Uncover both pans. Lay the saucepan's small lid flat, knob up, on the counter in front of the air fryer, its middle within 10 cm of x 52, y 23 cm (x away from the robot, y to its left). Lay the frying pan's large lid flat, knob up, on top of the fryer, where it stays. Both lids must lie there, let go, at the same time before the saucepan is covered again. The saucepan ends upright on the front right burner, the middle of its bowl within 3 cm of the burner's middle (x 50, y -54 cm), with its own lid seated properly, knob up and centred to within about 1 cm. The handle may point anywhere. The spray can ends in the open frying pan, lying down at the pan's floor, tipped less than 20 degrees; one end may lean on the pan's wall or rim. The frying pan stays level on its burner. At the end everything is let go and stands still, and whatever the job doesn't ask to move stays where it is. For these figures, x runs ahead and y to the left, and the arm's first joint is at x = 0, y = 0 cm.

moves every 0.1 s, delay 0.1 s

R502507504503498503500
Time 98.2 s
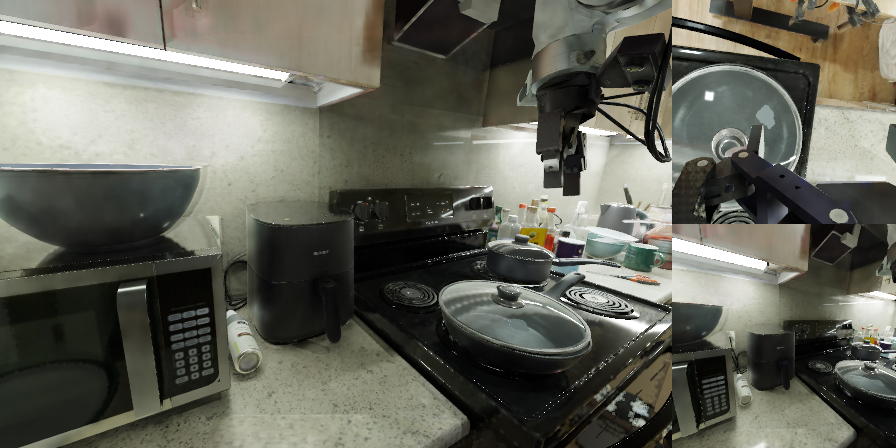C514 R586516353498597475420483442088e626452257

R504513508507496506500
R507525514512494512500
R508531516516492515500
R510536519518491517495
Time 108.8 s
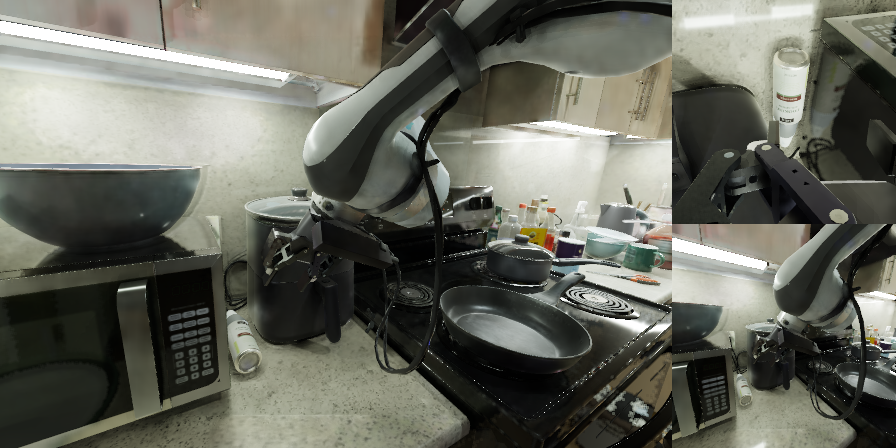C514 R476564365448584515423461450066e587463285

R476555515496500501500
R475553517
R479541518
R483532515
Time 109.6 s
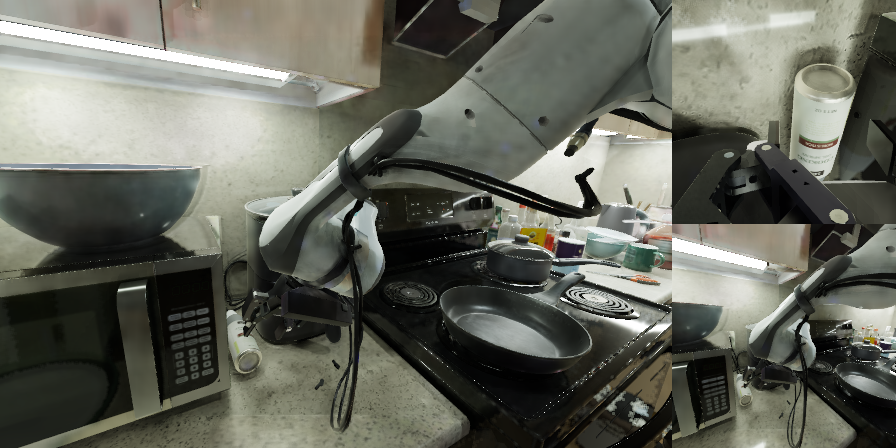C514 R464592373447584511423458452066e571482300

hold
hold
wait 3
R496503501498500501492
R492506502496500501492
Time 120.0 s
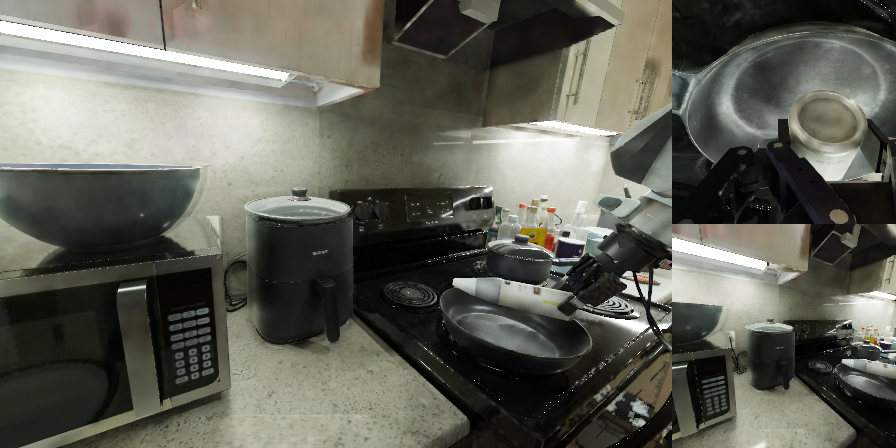C514 R609569370457587525450500413053e620452254

R498528501
R498539502
R499537503
R500525502
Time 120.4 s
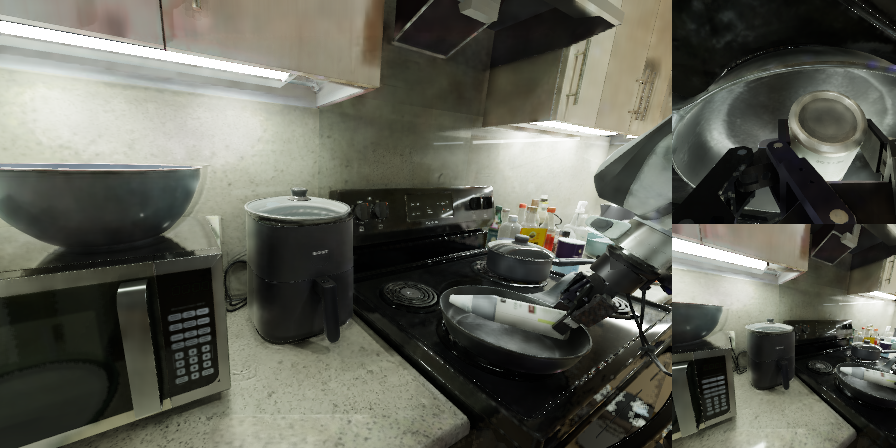C514 R608580370458587523450499413053e621452263

R500517502
R500506502501500501514
R500502501501500500513
R500500501501500500513
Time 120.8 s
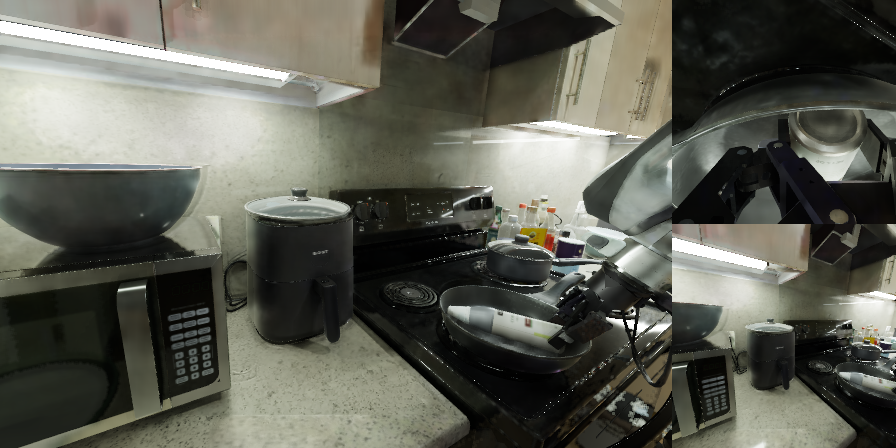C514 R608586371457587524450499413053e621452270

R499501500500500500507
hold
hold
hold
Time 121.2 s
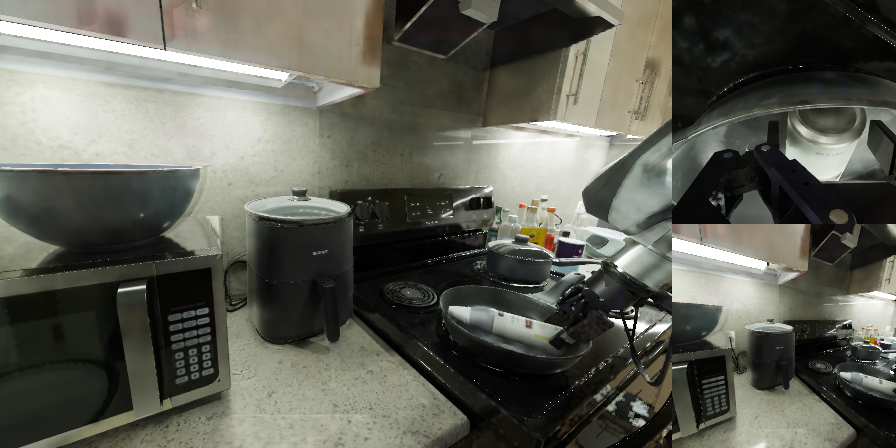C514 R608586371457587524450500413066e621452270

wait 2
R500485500
R501470500
R501447500
R502439500500501500500
R509440512499505500500
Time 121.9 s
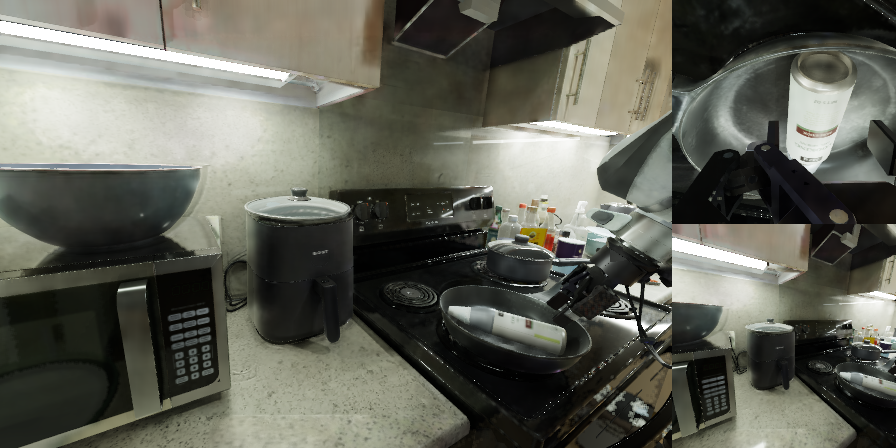C514 R608572372457587525450500413066e621452260

R514445525498509500500
R524464541497514499500
R528477551497517498500
R531492557497519498500
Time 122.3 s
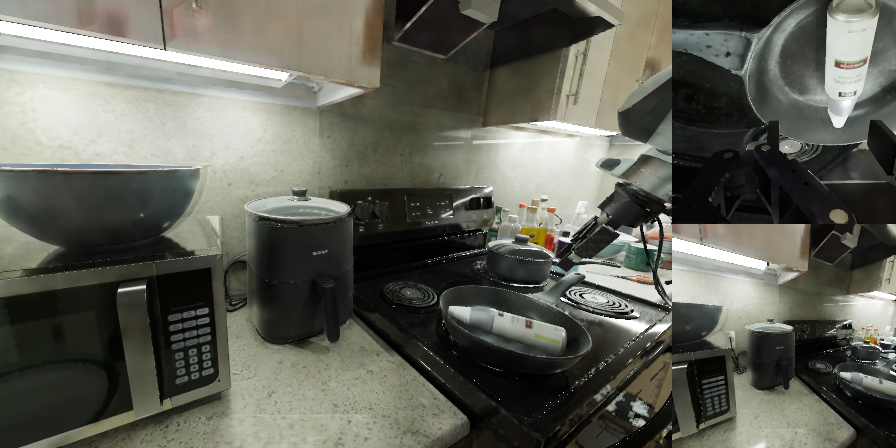C514 R615551384462587531436499423066e621452255

R531496559497519499500
R531497557498520499500
R531496557498520498500
R531496558497520498500
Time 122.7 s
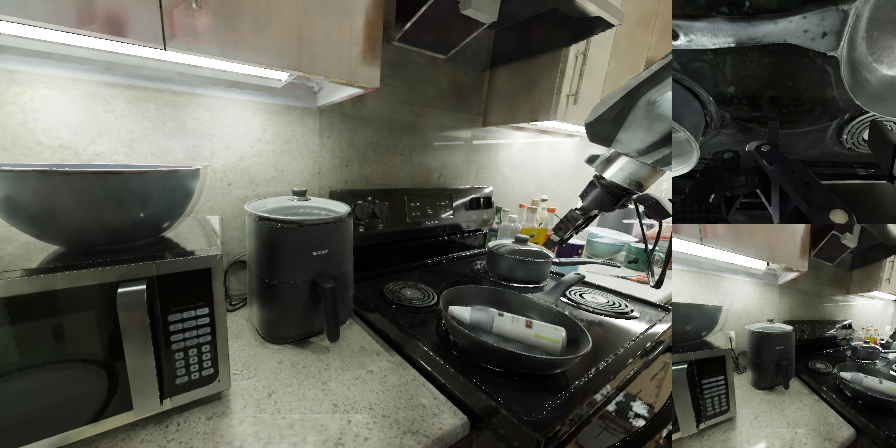C514 R629550408473589537416498445066e623453275

R531496559497520499500
R533496559497520499500
R532496557497520499500
R531496558497520499500
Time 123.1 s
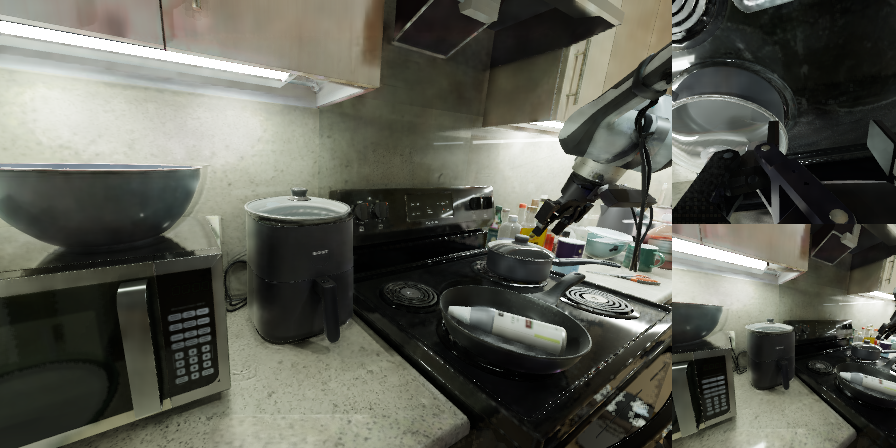C514 R640549429485590540405498469066e626458292

R531496559497520499500
R528500560497520498500
R525503560497519498500
R516506553498516499500
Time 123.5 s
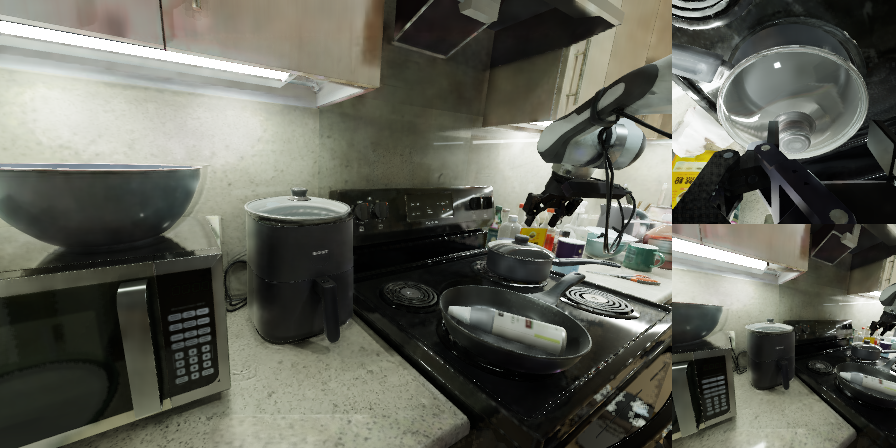C514 R654549456500592539400499502066e628473315

R513506544498513499500
R507501522499507500500
R503498506
R501497497
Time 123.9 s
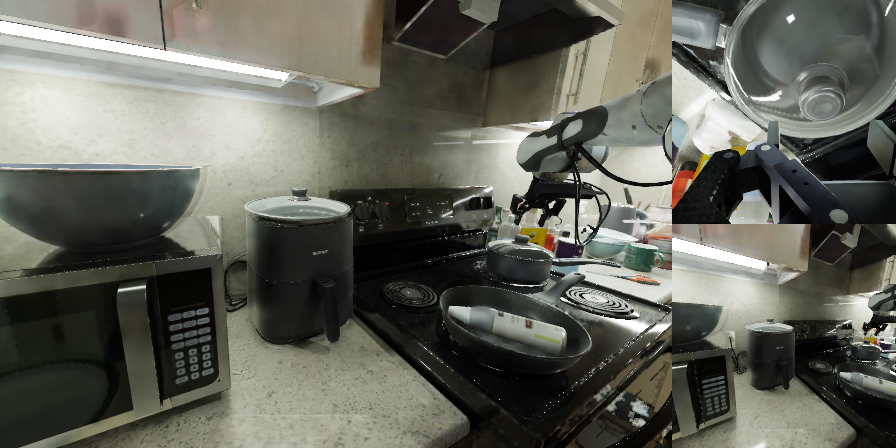C514 R657551471507593537401500517066e628490329

R501498498
hold
hold
hold
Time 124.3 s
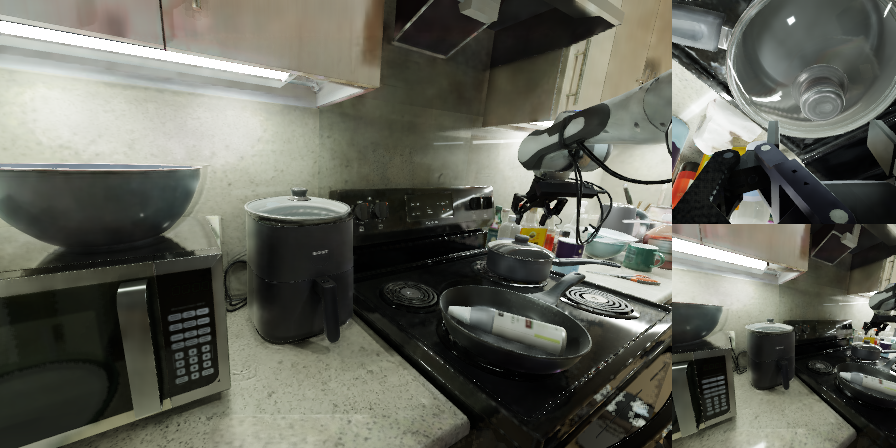C514 R658551470506593537401500517066e628490329

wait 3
R498510502
R496520505
R497527508
R498526509
R500519507
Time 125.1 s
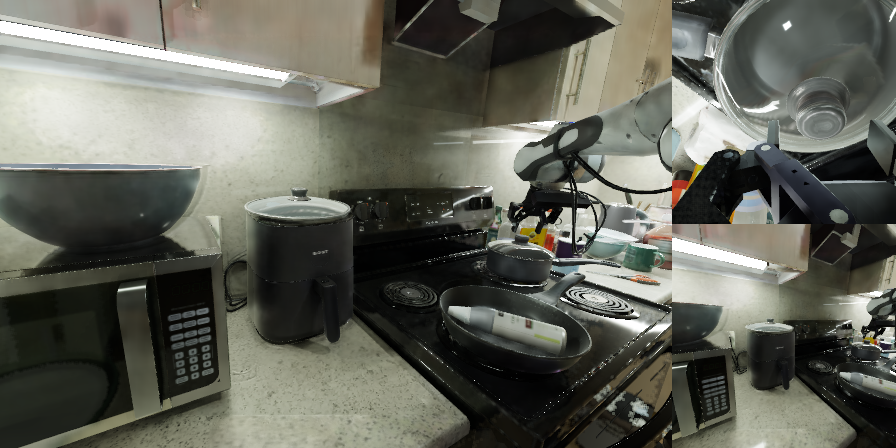C514 R657559472506593537401500517066e628492331

R500515507
R501508504500501500460
R500502502500501500460
R500498500500500500460
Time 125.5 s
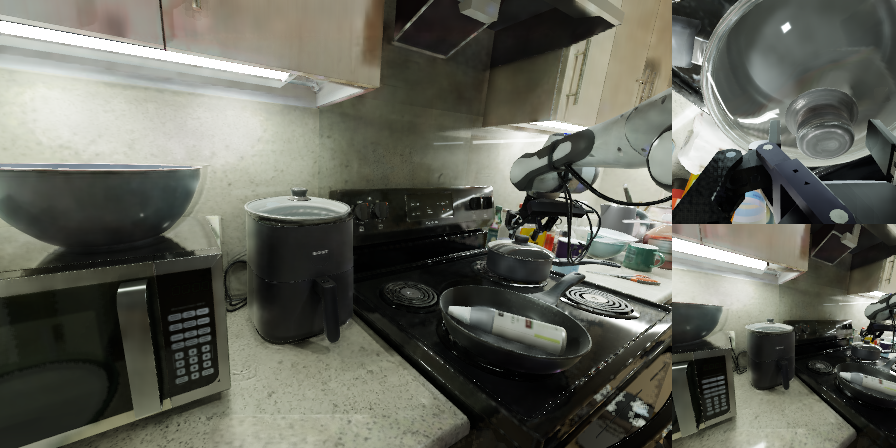C514 R657565474506593537401500517064e629496333

R500499500500500500460
R500500500499500500460
R500500499499500500460
R500500500499500500460
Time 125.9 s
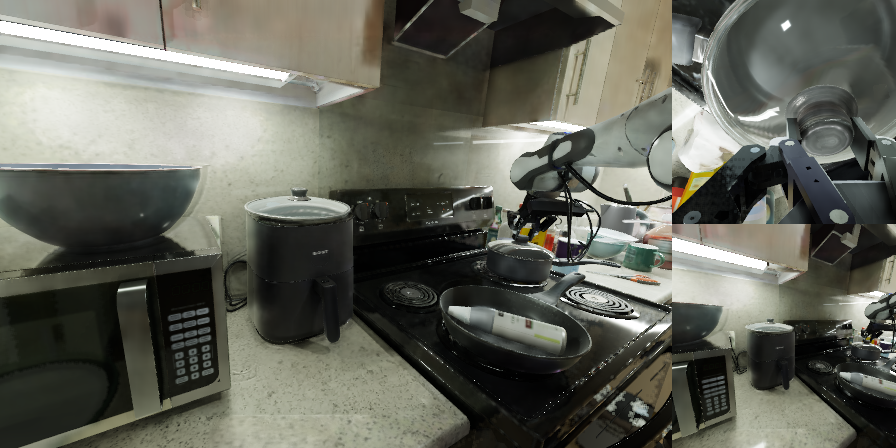C514 R657564474506593537401500517041e629496333

R500500500500500499460
hold
R500486498
R499472497
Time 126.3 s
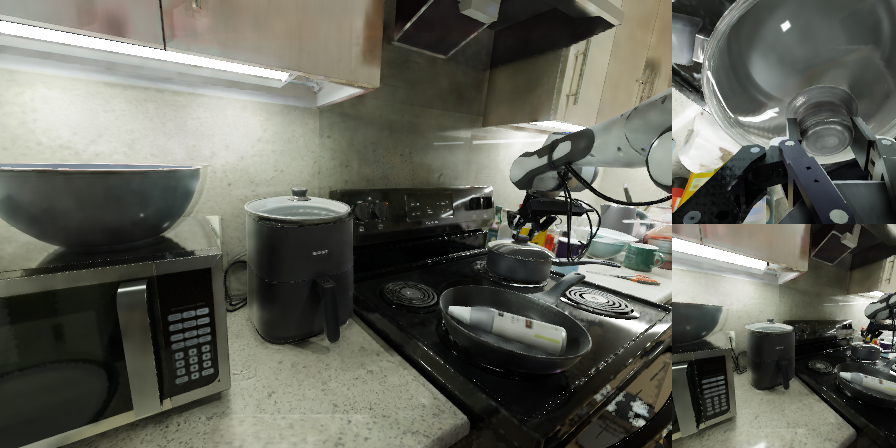C514 R657564474506593537401500517041e628495332

R486458485500498500490
R475455475500495500490
R460477463500492500490
R455495459501491500490
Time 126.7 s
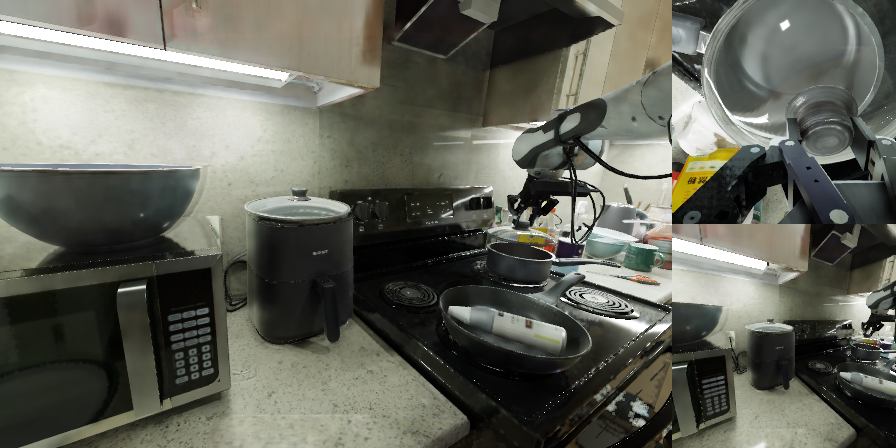C514 R651550469505593536401500513041e626487327

R453508458501491500490
R453504459501491500490
R454500459501491500490
R454501459501491500490
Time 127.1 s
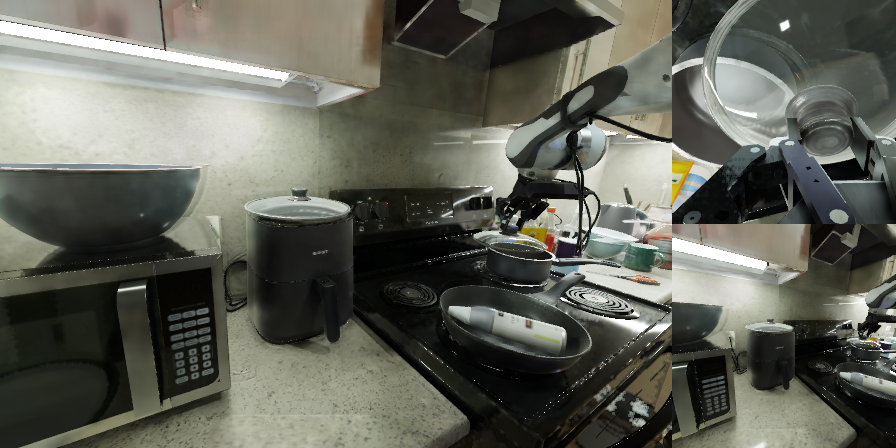C514 R629551450499593536400500498041e620469310

R454503459501490500490
R453502459501490500490
R454501459502491500490
R454502459501491500490
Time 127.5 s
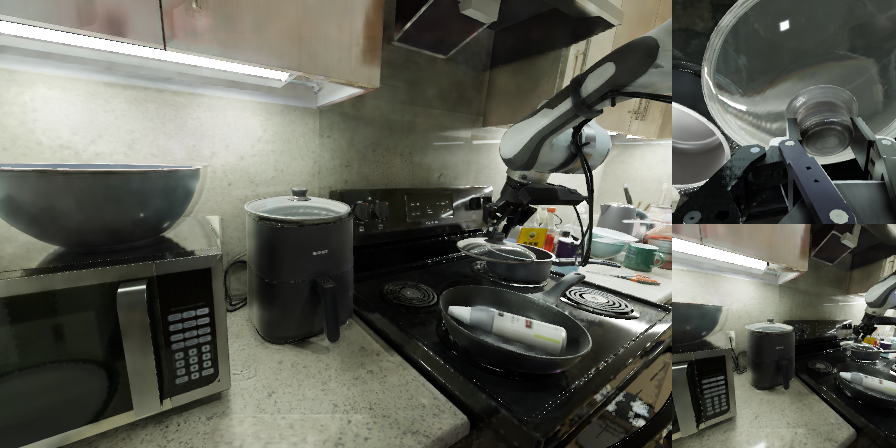C514 R609553433494593536401499484041e617460296

R454502459501491500490
R454501461501491500490
R453501460502491500490
R454502460501491500490
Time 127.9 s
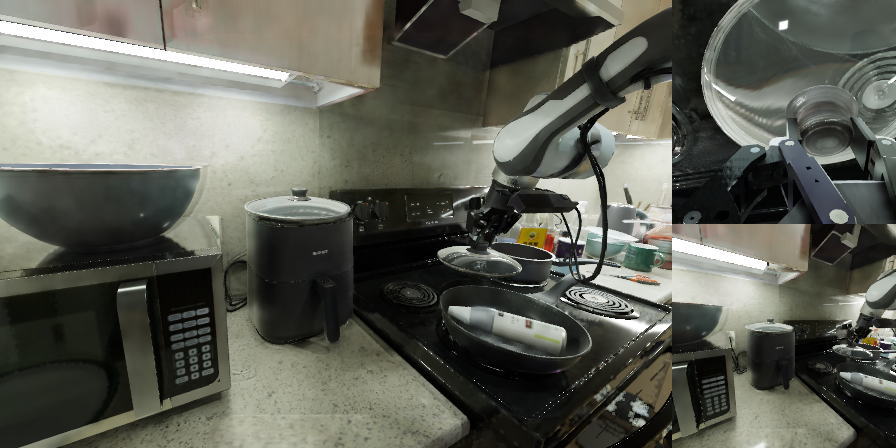C514 R589554415489593535405500470041e616455284

R454501460501491500490
R454501461501491500490
R453501461501491500490
R453502460501491501490
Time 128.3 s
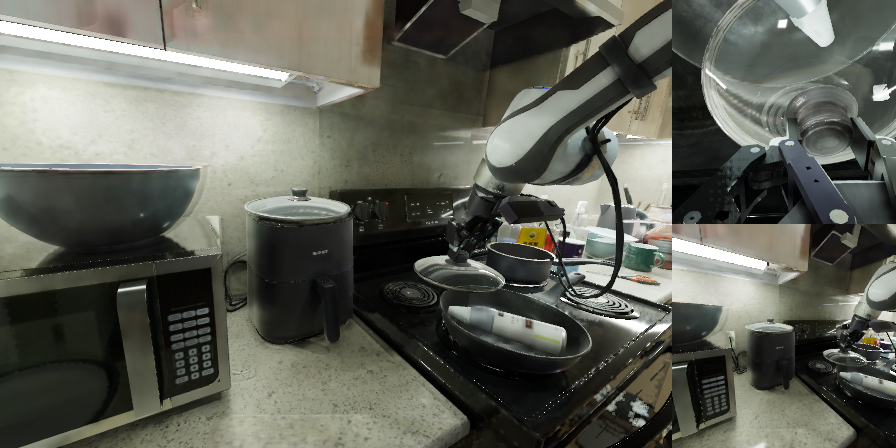C514 R569556398484593533410500457041e615453274

R454501461501491501490
R454501461501492501490
R453502461501492500490
R452502461501491500490
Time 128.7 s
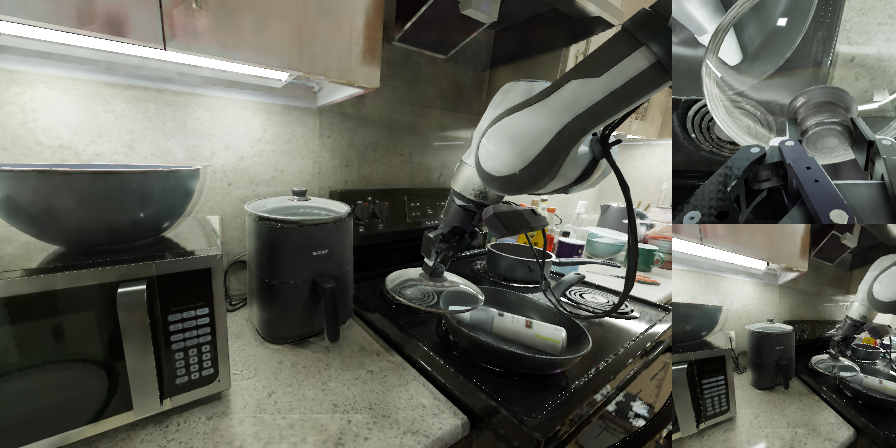C514 R549558381480593530416500445041e615452268

R453504461501491501490
R454505462500491501490
R457517465500490501490
R459528468500488501490
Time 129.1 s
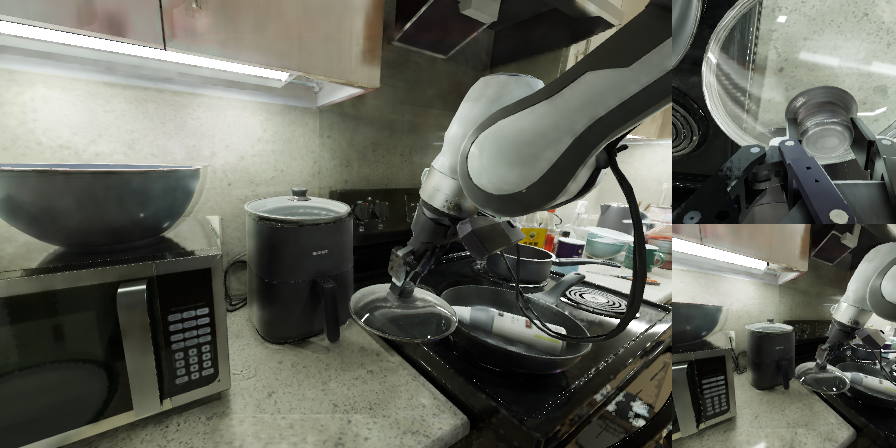C514 R529561363476593527425500433041e612452266

R470545479501488501490
R479553486501489501490
R490547496501492501490
R495537500501494501490
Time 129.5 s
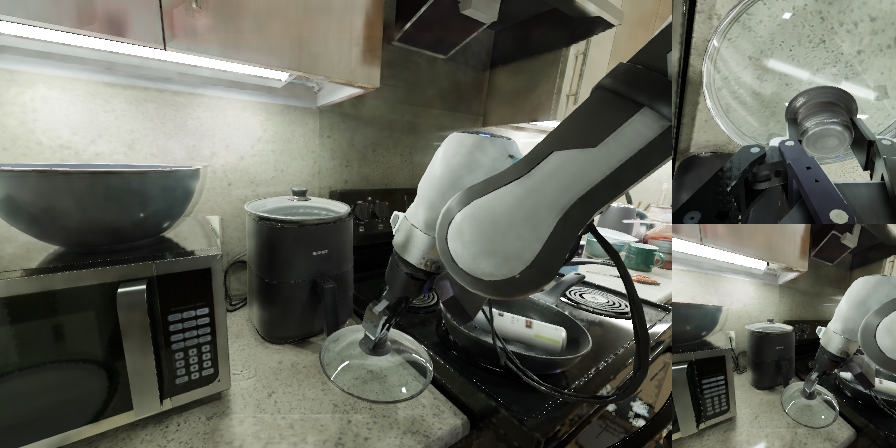C514 R519578354472593523436500423041e606454274

R498514503501497501490
R499501502
R499494502
R499496500
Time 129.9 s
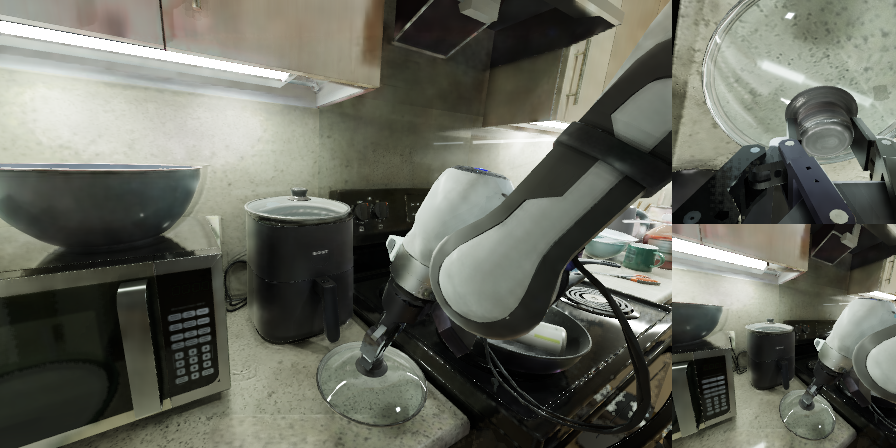C514 R518588354470593522440500420041e601457282

R500498501
R499498501
R499498501
hold
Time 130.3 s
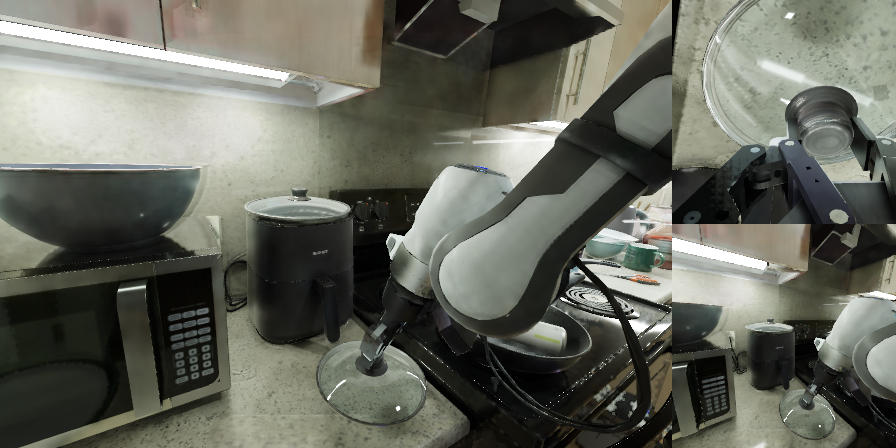C514 R518587354470593522440500420041e601457281

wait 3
R500513500500500499490
R501527500500500498490
R500533501
R499526502
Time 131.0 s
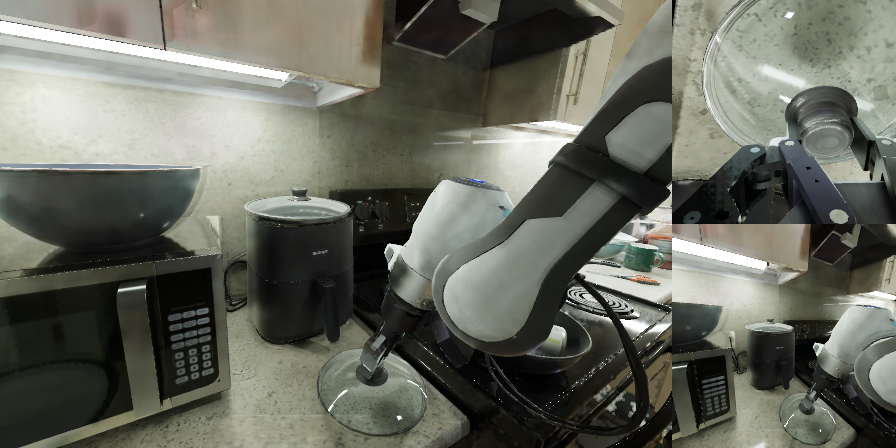C514 R518594353472593521441500420041e599458285

R499510501501500499528
R499502500500500499528
R500500499500500499528
R502502500499500499521
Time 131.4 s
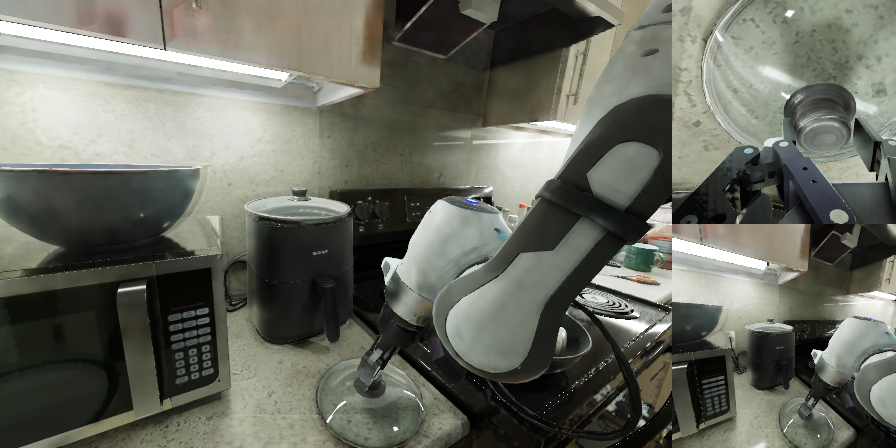C514 R517598354472593522441501420052e596460288

R502503499500500499512
R502503499
R501502499
hold
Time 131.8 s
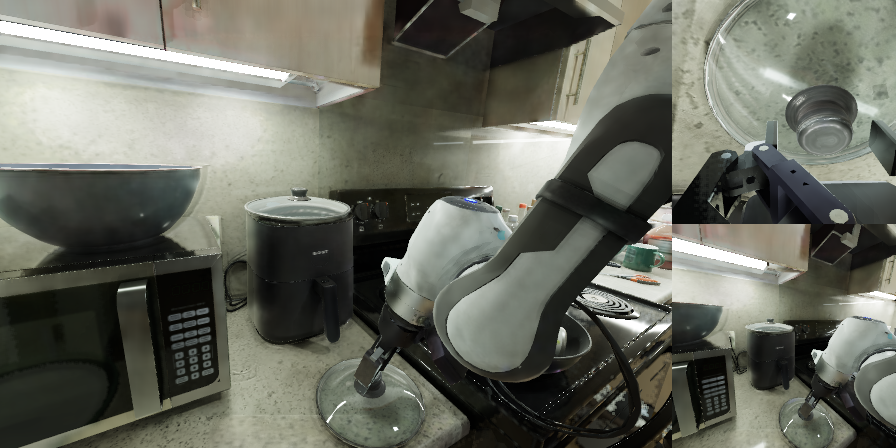C514 R518598354473594522441502420068e596460288

hold
hold
R500485502500502501500
R500470504500504501500
R504449508500506500500
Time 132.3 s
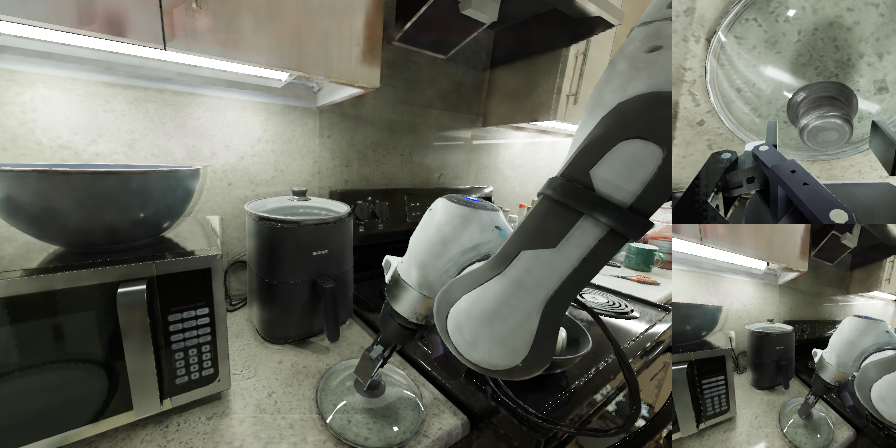C514 R518595355472593523439501421068e597459286

R507440510500508499500
R516441521500509500500
R525449529500510500500
R536467540500510500495
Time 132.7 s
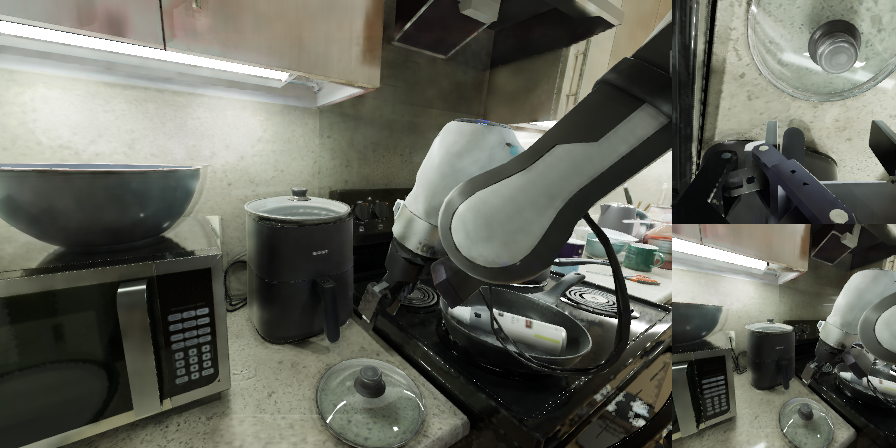C514 R522571362474593527429501429068e607454274

R540478543501510499495
R544490546501509500494
R545495546501508500500
R546499544500507500500
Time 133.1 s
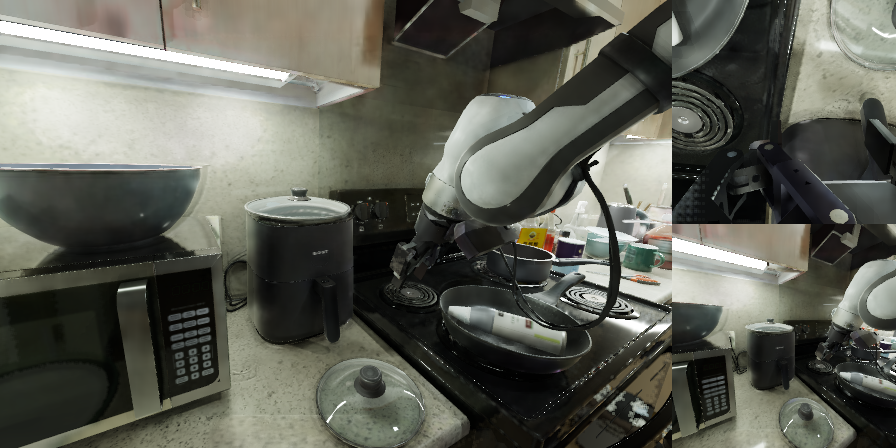C514 R540563381479592533420502441062e612453274

R546499544500507500500
R548497542500507501500
R549497540500508501500
R551498537500508501500
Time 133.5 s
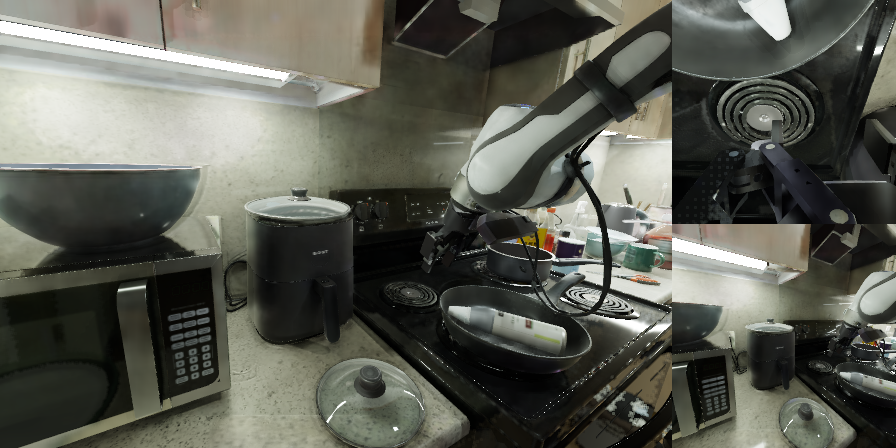C514 R560562399482592536413502451062e613454280

R552498536500507500500
R554498534500507500494
R554497533500508501494
R555497531500508501494
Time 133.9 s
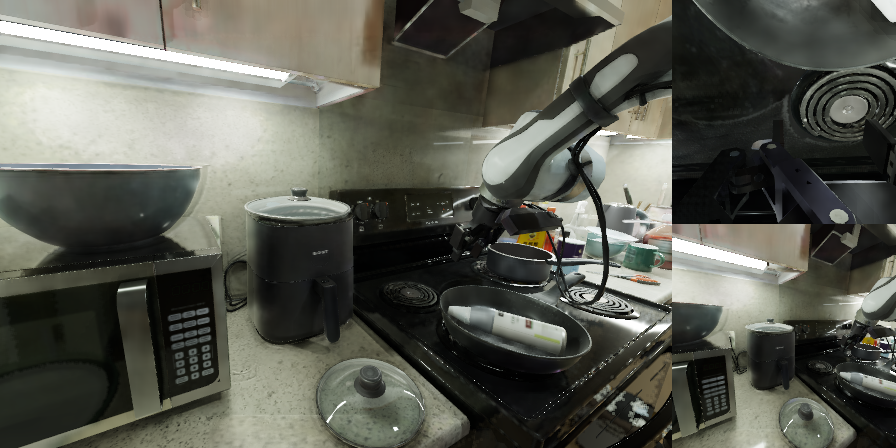C514 R584561415487591539407502462058e614456286

R556497530501507501500
R557498528501507501500
R557498526500507501500
R558498525500507500500
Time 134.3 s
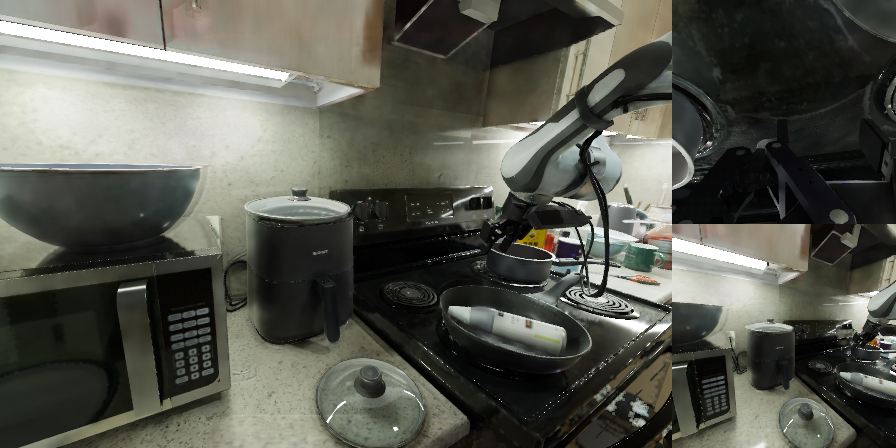C514 R609560427491590542404502474055e616458293

R558496525500508501500
R558497524500508501500
R558498524500507501500
R558497525501507501494
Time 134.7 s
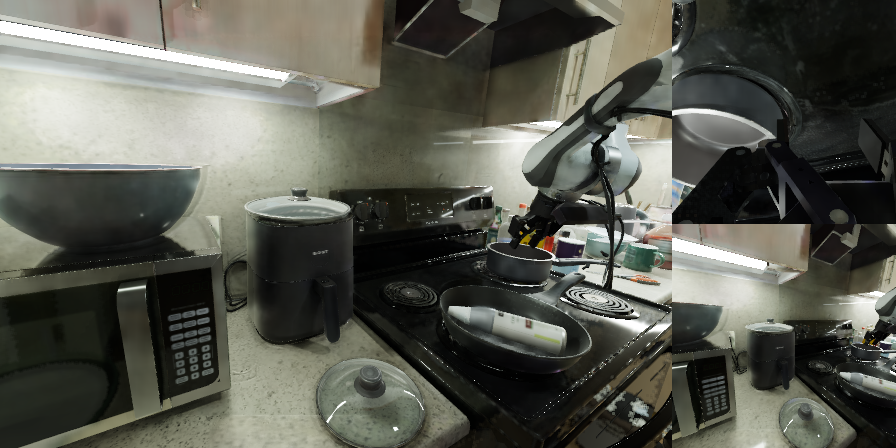C514 R634559437496590543401502486055e620462301

R558498525501507501494
R558497525500507501494
R558497526500507501500
R553502533500508501500
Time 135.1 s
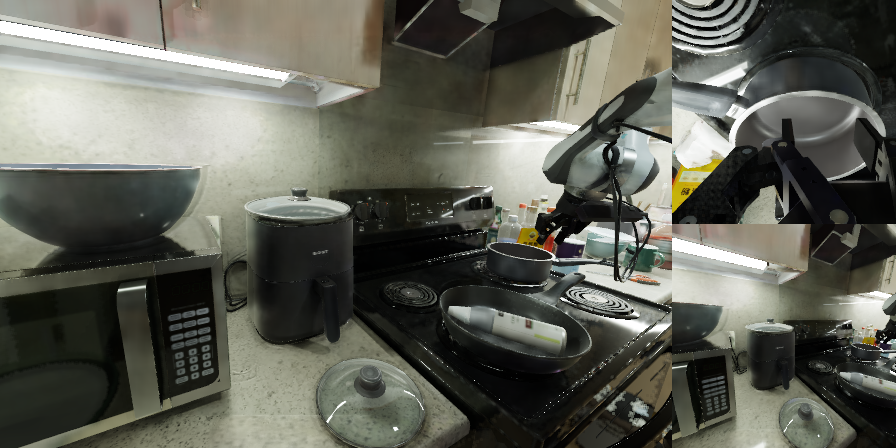C514 R660559447501590544400502498048e625470311

R548509539501508502500
R530516542501507501500
R516517538501505501500
R501507521
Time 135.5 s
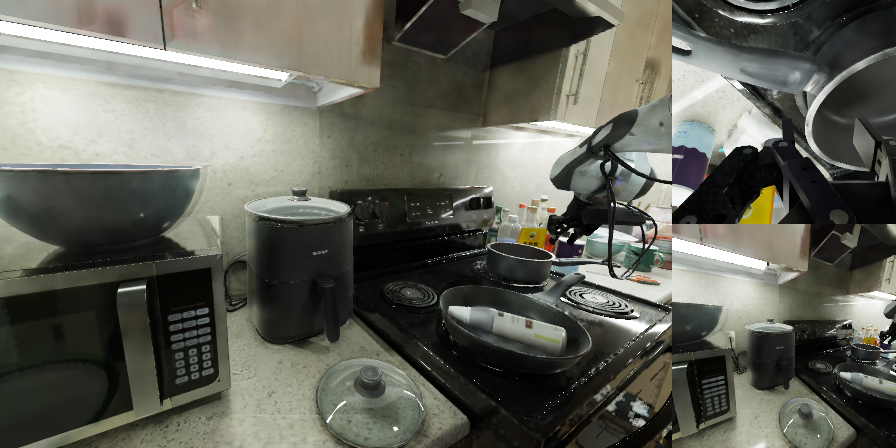C514 R678564462505589545400501510048e631483324

R499499507
R501495497
R499498498
R498501499
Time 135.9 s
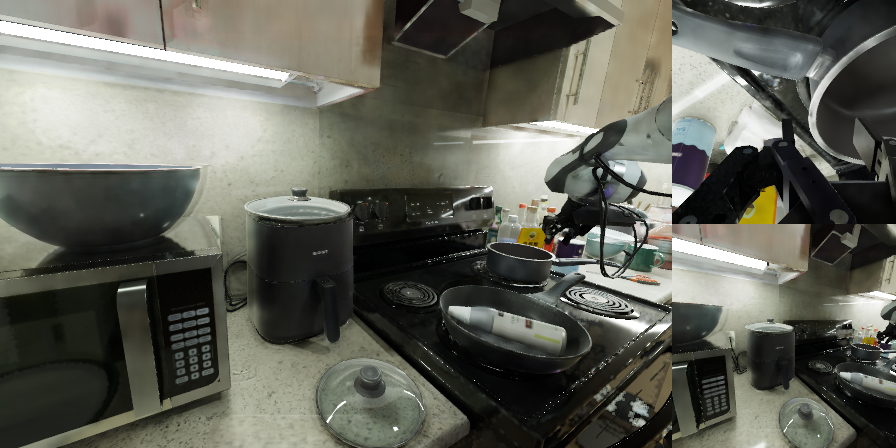C514 R678564465505589545401500511048e631488327

R498500500
hold
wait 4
R501508507500497500500
R502516513500494500500
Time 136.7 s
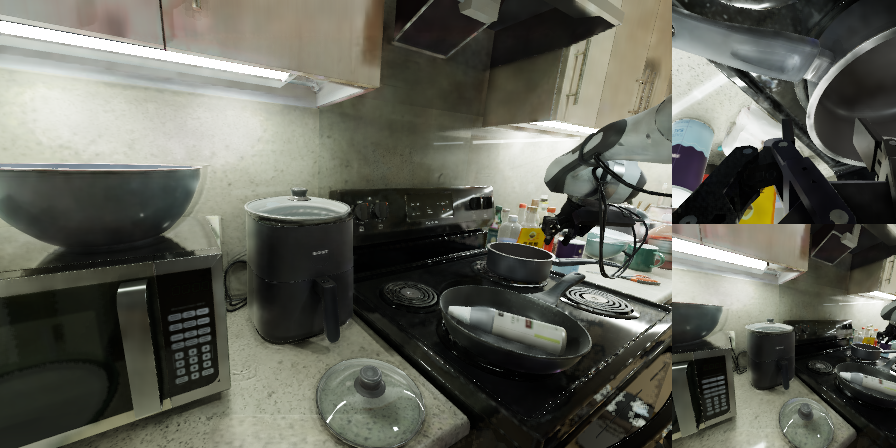C514 R678565465505589545401500511048e631488327

R504524518500494500495
R503523518500496500495
R500519515
R499517512
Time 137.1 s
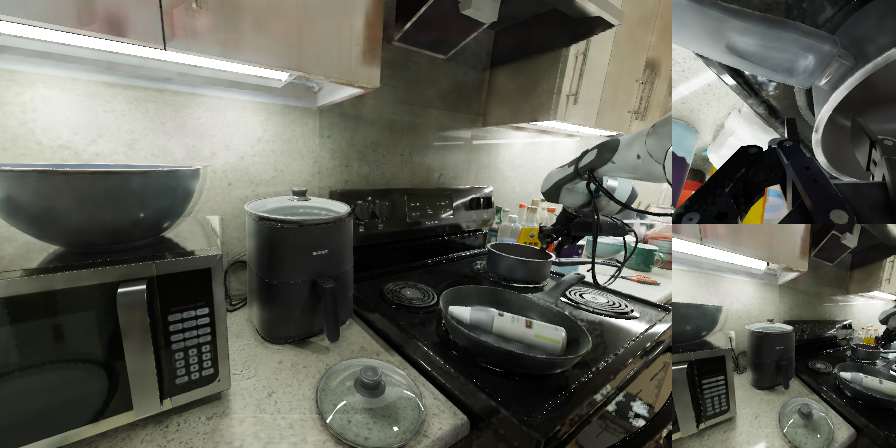C514 R679574471502589545400500503043e635498332

R501516509
R501515509
R500507506500500501460
R500502503499500501460
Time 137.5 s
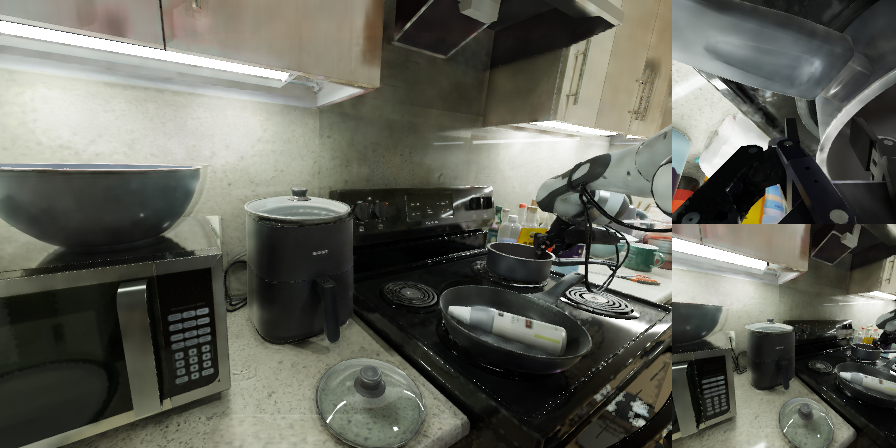C514 R679580475502589546400500503043e636505335

R500498500499500500460
R500499500500500500470
R500502500500500499480
R500501500500500500489
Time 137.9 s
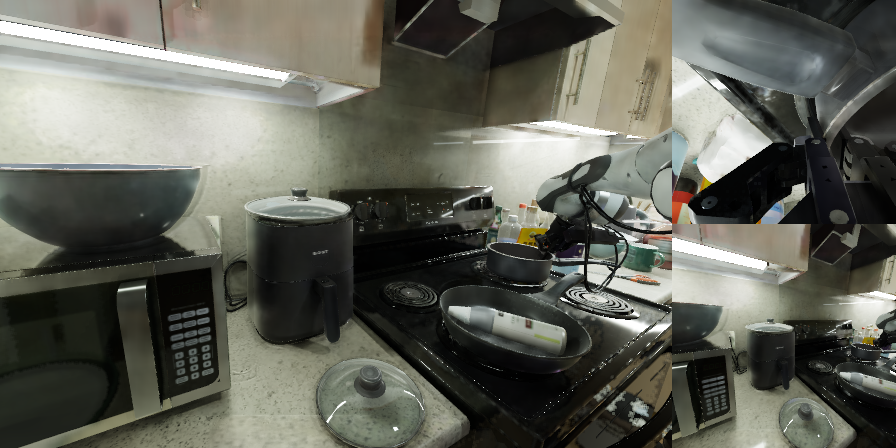C514 R679580475501589545400500502009e637506336

R500500500500500500494
R500500500500500500494
R502486499500500500494
R504471497
R519466486
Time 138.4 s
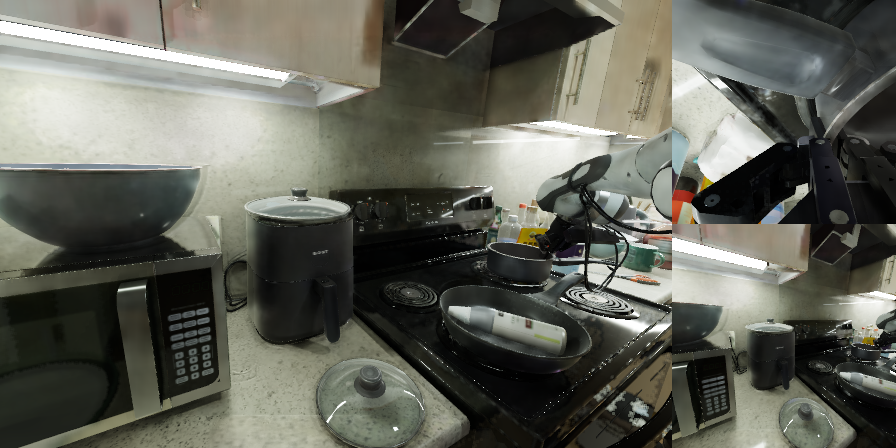C514 R679578475501589545400500502007e637505335

R533472475
R543489464
R540495463
R532498461
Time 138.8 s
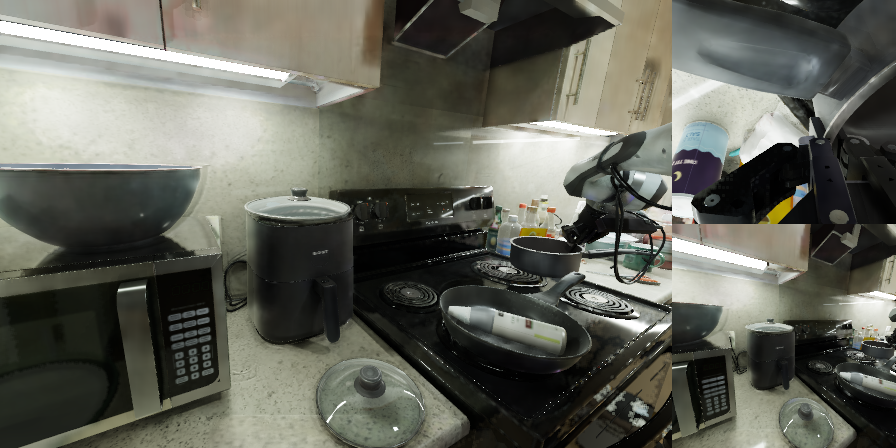C514 R694570464501590544400500503007e641495329

R530499459
R528502455
R526504453
R518504459
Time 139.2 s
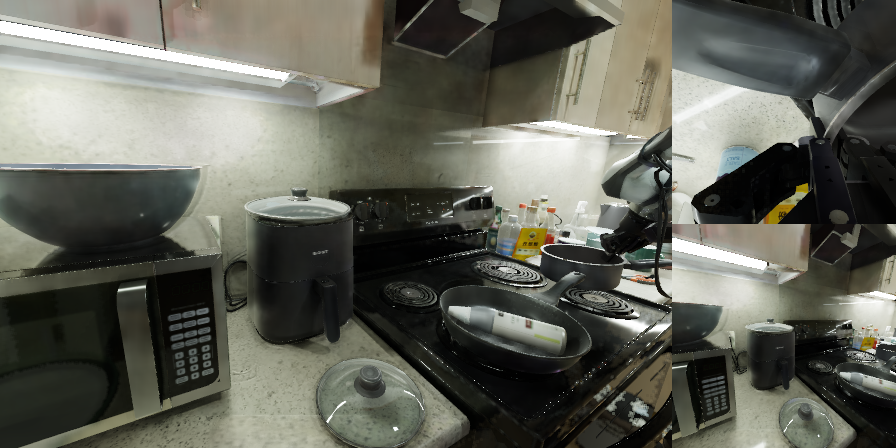C514 R706571448501590544400500503007e644485322

R513503466
R505499485
R501497497
R498496505
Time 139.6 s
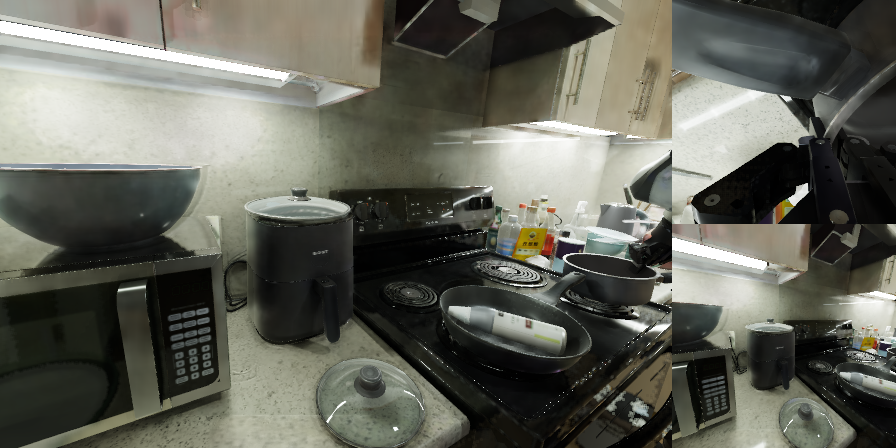C514 R712574434501590544400500502007e645478315

R500496503
R502497501
R502496502
R500497502
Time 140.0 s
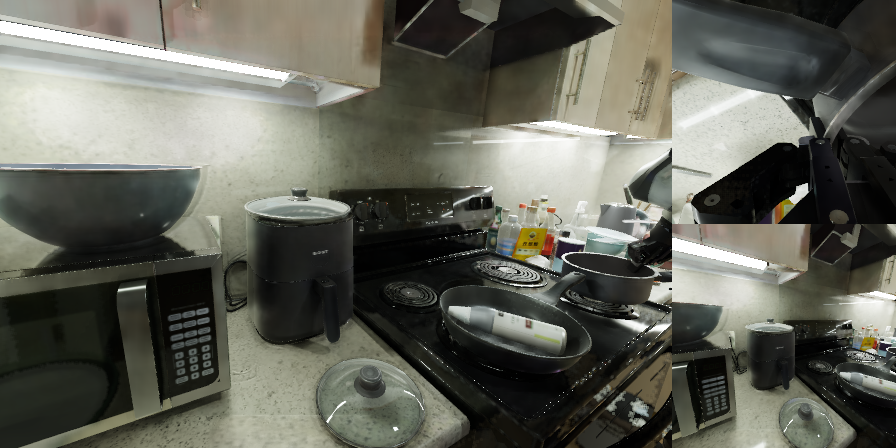C514 R712573434501589545400500502007e645478315

hold
hold
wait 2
R500509500
R500518500
